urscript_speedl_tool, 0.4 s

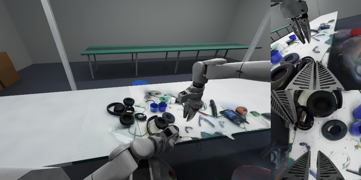R 332 516 514, 0 100 0, -22 0 98, 23. L 237 545 413, 71 44 55, 49 27 -83, 5. Base. Camera 578, 0 51 86, 100 0 0

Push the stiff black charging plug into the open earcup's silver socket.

speedl(in_tool([0.000, 0.000, 0.000, 0.00, 0.00, 0.00]), a=5) # right
rq_move(208) # right
speedl(in_tool([-0.008, 0.008, -0.016, -0.14, 0.04, 0.06]), a=5) # left
rq_move(255) # left
set_base([0.000, 0.000, 0.000])
